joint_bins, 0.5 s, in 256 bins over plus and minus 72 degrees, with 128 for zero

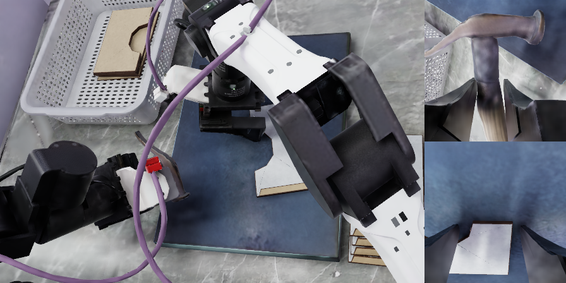R joints 38 139 123 -67 -15 -60, 371 10 41, -7 29 -95, 98 18 -1, 71. L joints -47 57 38 -31 -13 33, 217 159 116, 59 -30 -75, -80 -34 -50, 30. Camera -19 -189 717, 43 33 -84, 13 -95 -30

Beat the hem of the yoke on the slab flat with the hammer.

128 128 128 128 128 128 213 178 133 133 110 164 156 0
